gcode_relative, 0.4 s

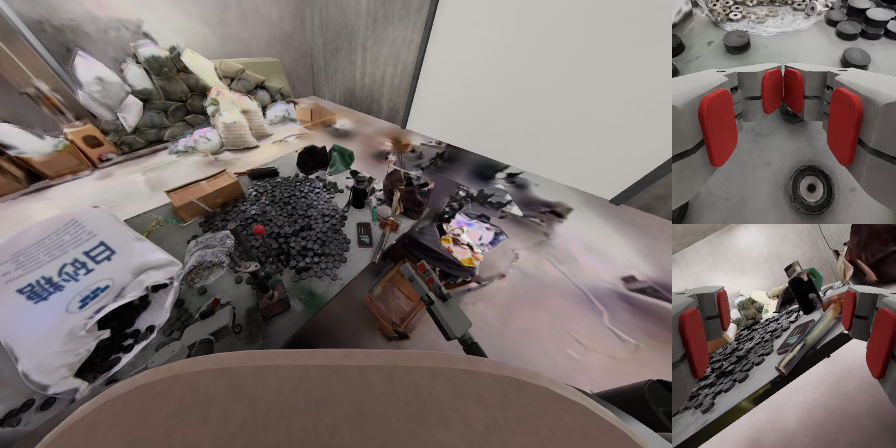R 456 -307 132, 92 39 10, 38 -76 -53, 106. L 356 503 28, 68 44 -59, 52 -85 -3, 13. Base. Camera 76 1 823, 66 1 -75, 0 -100 -1

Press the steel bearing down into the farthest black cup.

T2 G91 G1 X-0.6 Y-6.9 Z18.3 A0.3 B0.1 C-0.1 S93.7
